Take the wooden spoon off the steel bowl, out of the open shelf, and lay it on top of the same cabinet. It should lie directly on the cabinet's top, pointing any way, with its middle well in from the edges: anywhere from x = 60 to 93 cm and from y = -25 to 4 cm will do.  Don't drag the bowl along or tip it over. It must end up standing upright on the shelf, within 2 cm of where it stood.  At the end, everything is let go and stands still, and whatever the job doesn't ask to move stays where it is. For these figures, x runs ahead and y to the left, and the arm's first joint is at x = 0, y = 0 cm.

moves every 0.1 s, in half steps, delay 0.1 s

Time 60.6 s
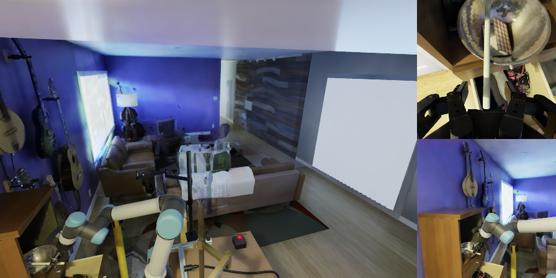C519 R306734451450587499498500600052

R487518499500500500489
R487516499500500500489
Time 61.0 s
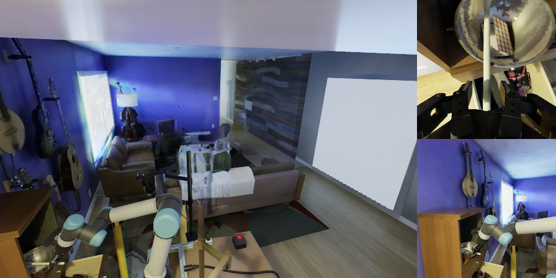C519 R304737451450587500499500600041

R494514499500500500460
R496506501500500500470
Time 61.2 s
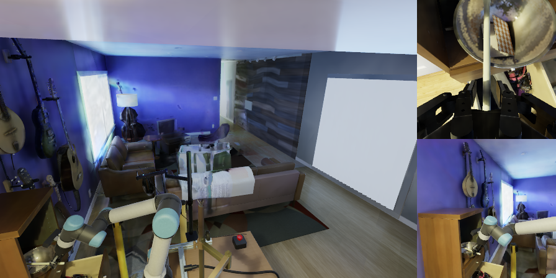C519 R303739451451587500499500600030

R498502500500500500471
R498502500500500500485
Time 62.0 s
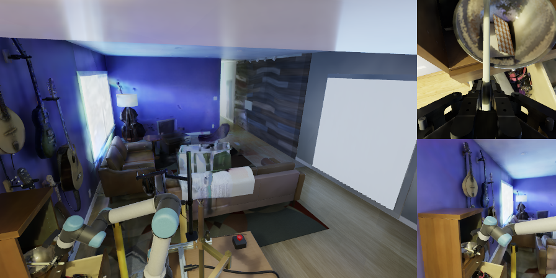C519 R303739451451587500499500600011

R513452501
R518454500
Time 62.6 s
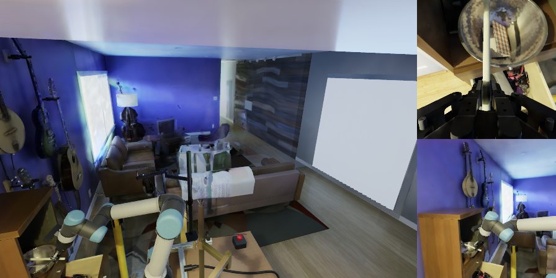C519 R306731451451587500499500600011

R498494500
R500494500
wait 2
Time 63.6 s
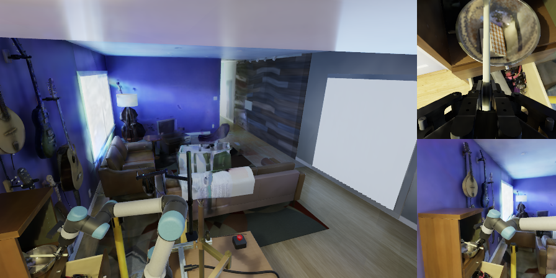C519 R308728456451587498496500600011

R555434588500484502490
R553434588500484502490
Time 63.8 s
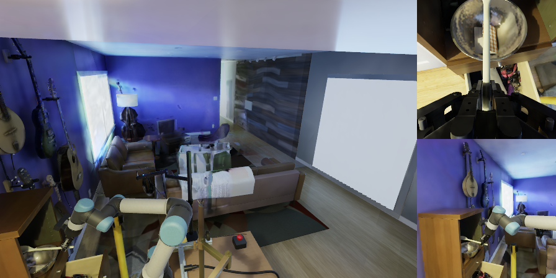C519 R313722463451587495491500600011

R553432588500484502490
R553432588500484500490
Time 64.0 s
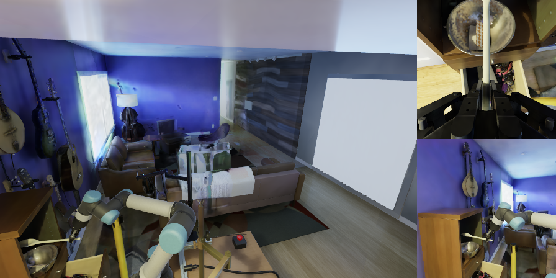C519 R318716471451587493486500599011

R553432588500484500490
R553434588500484500490
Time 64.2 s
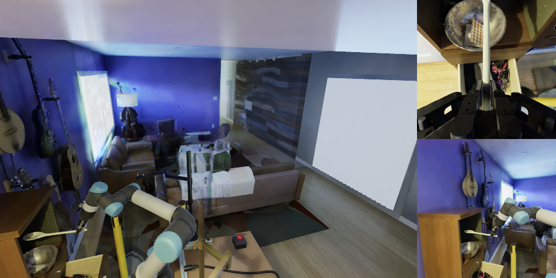C519 R323710479451587490481500598011

R553434588500484502490
R553434588500484502490
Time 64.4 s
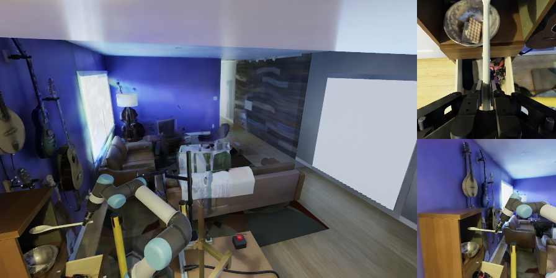C519 R328704488452587488476500597011

R553432588500484502490
R553432588500484500490
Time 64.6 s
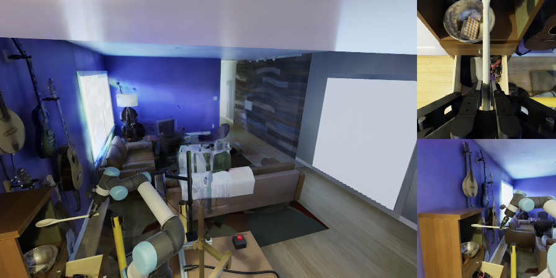C519 R333698496452586485471500596011

R551432589500488500490
R551432589500490500490
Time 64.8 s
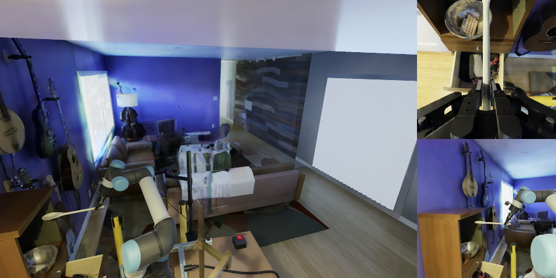C519 R338691504453586483466500594011

R548424581
R544416576
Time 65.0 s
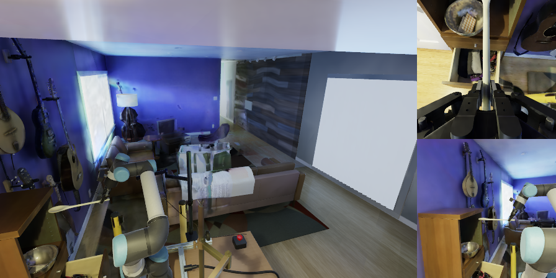C519 R343685512453586482464500593011

R529400553
R516390533
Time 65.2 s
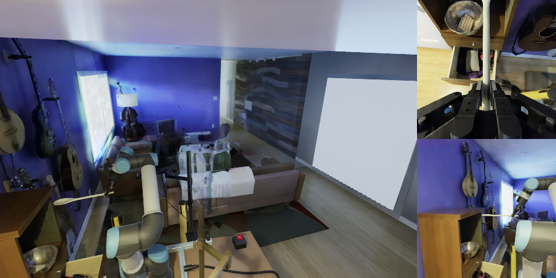C519 R347676518453586481463500593011

R486388501
R466392485
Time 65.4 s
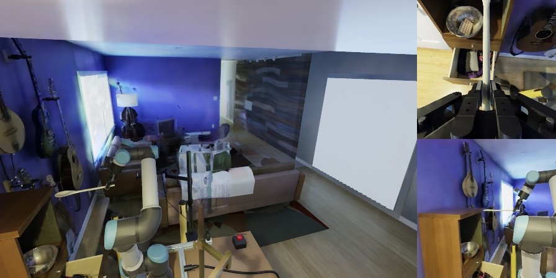C519 R348666520453586482463500593011

R449412473
R449428473
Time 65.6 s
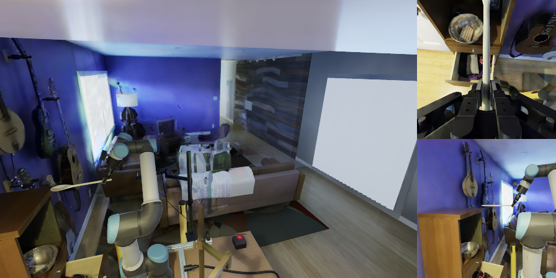C519 R345658519453586482463500593011

R467464483
R486486493
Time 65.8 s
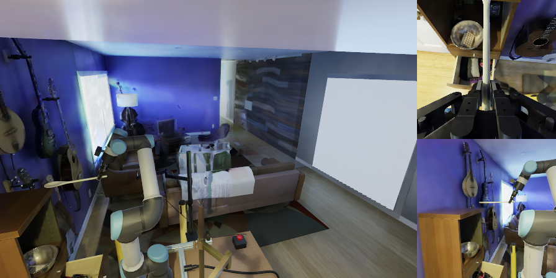C519 R340651516453586482463500593011

hold
hold
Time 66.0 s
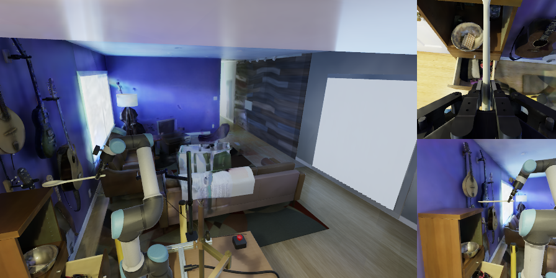C519 R339649515453586481463500593011

hold
R494500501
R479500505500500498490
R454502506501500496490
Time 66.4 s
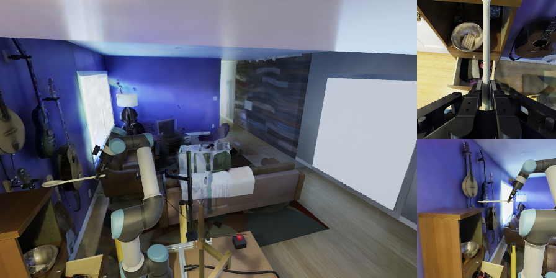C519 R338649515453586481463500593011

R425504505502498491490
R398506495502498491490
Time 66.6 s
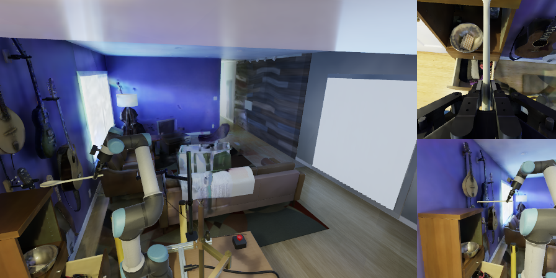C519 R333649516455587482463500593011

R375508482503498493490
R354510462503500495490
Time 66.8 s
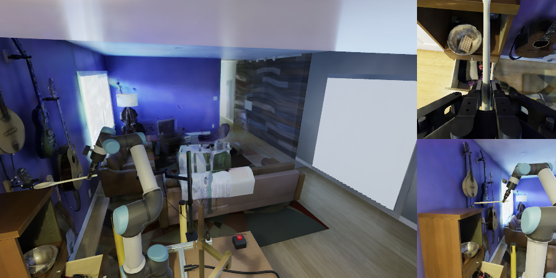C519 R324650515457589482462501593011

R338514437
R327518410
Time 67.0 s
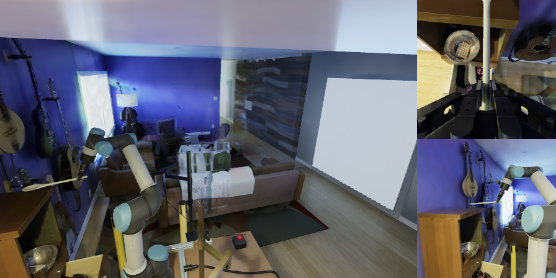C519 R310651511458589483462500593011

R330524387
R341524370500500502490
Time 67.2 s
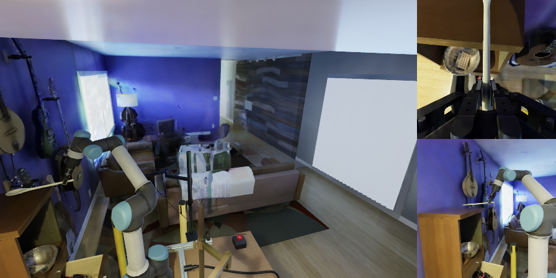C519 R298652505459589483462500593011

R362524364499502504490
R390522369499502506490
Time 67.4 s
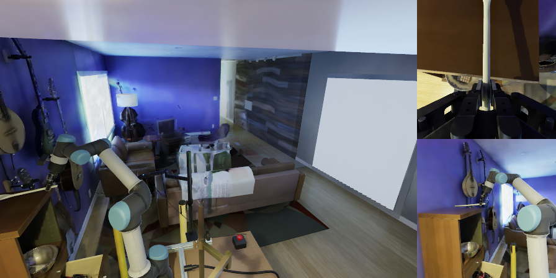C519 R280655490458589483463500593011

R420518391
R451512429499500502490
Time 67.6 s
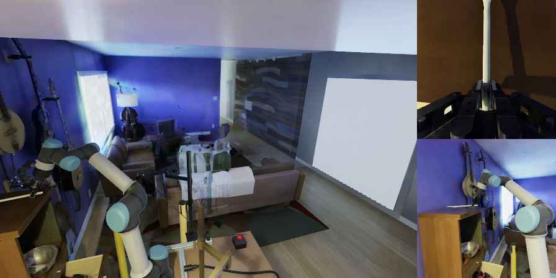C519 R270656479456588483463500593011

R477506470
R494502493
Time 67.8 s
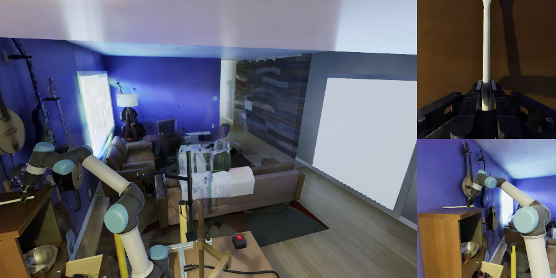C519 R266657473456588482463500593011

hold
hold
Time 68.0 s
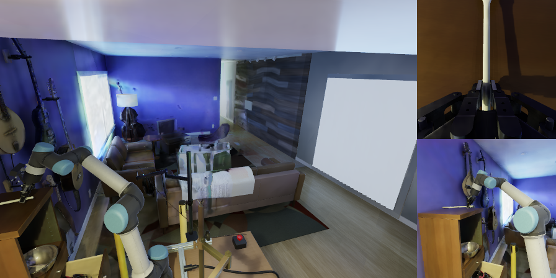C519 R266657472456588482463500593011

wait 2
R498504500
R498506500
R498506500
R500504500
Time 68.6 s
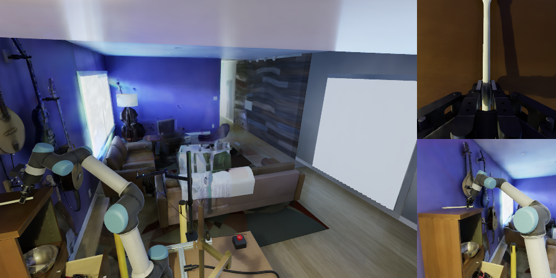C519 R266658472456588482463500593011

R502504500
R502504500
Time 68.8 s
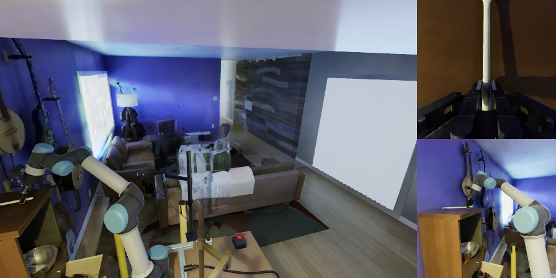C519 R265659472456588482463500593011

R504504499
R504502499
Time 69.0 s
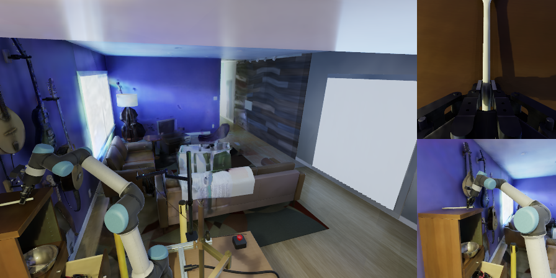C519 R265659472456588482463500593011

R504502499
R502502500
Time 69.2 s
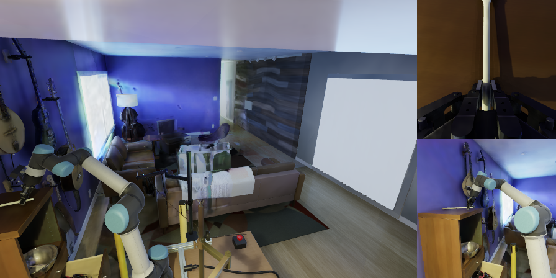C519 R265660472456588482463500593011

R502502500
R502502500
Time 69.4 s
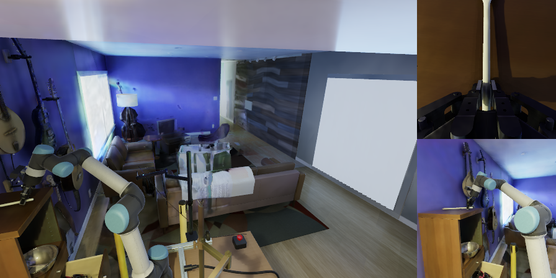C519 R265660472456588482463500593011

R504502499
R504504499
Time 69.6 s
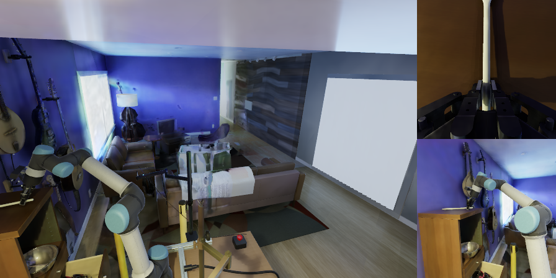C519 R265661472456588482463500593011

R504502499
R500500500
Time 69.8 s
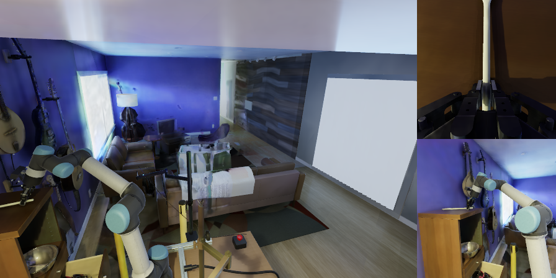C519 R265661472455588482463500593011

hold
hold
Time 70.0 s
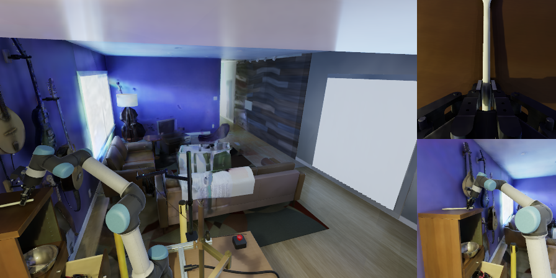C519 R265661472455588482463500593011

hold
hold
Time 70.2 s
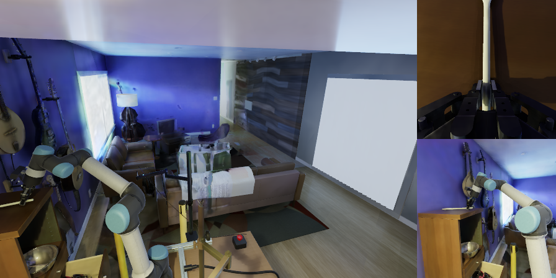C519 R265661472455588482463500593011

R502500500500500500529
R502500500500500500529
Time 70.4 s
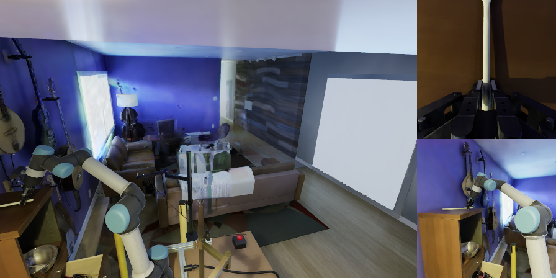C519 R265661472455588482463500593011

R502498500500500500539
R500496500500500500530
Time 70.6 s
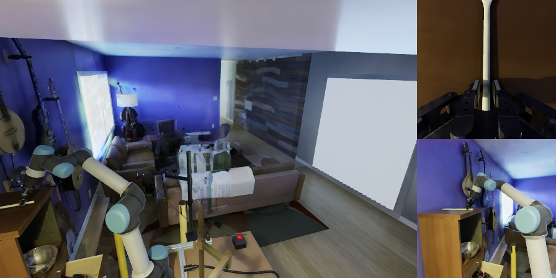C519 R265661472456588482463500593025

R504482501500500500534
R507470503500500500522
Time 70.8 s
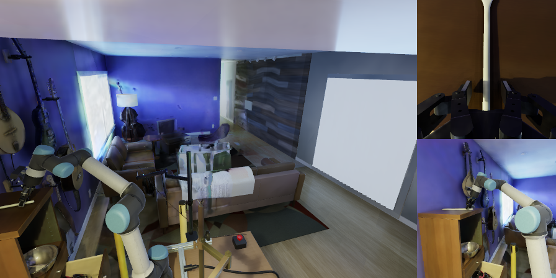C519 R265660472456588482463500593046

R527446512500500500530
R546430520500500500522
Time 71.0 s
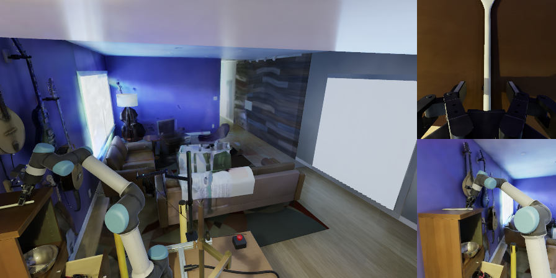C519 R267657472456588482463500593061

R564426528500500500520
R570434529500500502510
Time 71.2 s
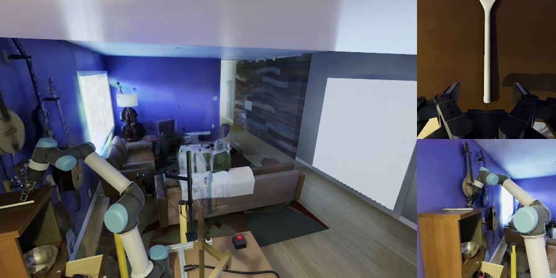C519 R272651474456588482463500593077

R546462520500500502505
R518482508
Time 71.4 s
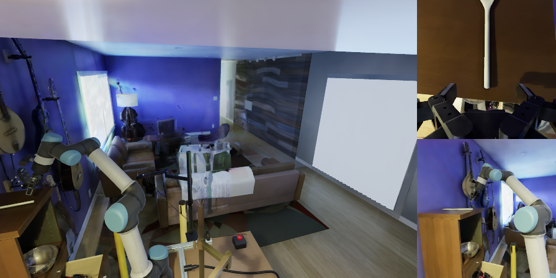C519 R278645477456588482463500593084

hold
hold
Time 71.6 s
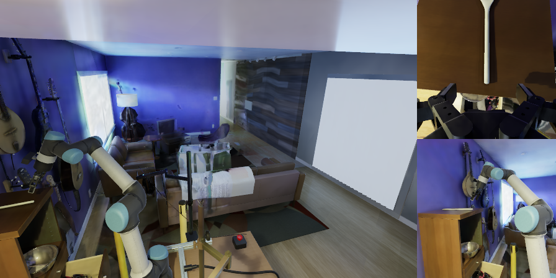C519 R279644477455588482463500593085

hold
hold
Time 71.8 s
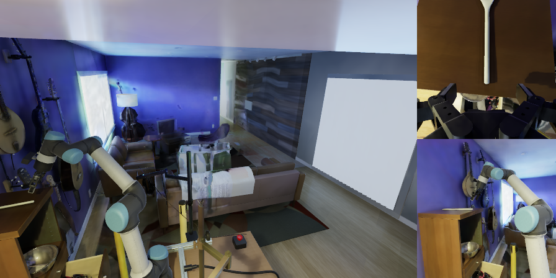C519 R279644477455588482463500593085

hold
hold
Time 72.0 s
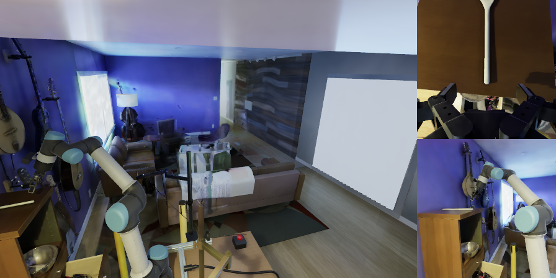C519 R279644477455588482463500593085

hold
hold
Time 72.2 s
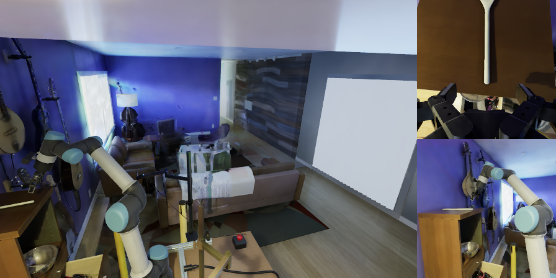C519 R279644477455588482463500593085

hold
hold
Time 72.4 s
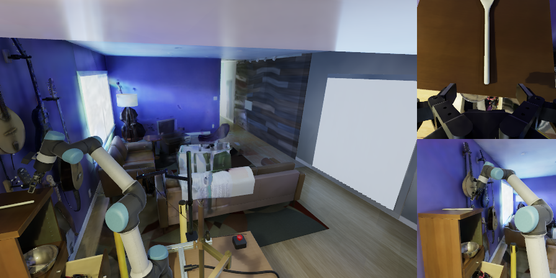C519 R279644477455588482463500593085

hold
hold
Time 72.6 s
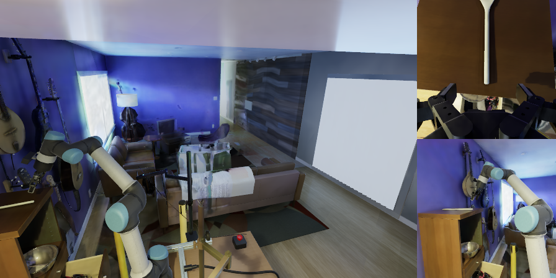C519 R279644477455588482463500593085

hold
hold
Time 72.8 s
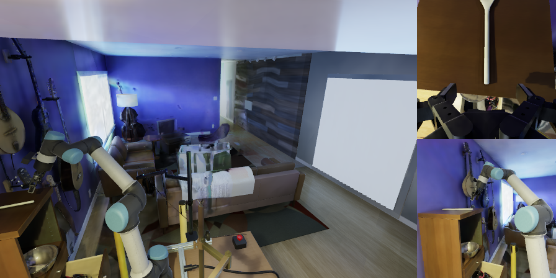C519 R279644477455588482463500593085

done
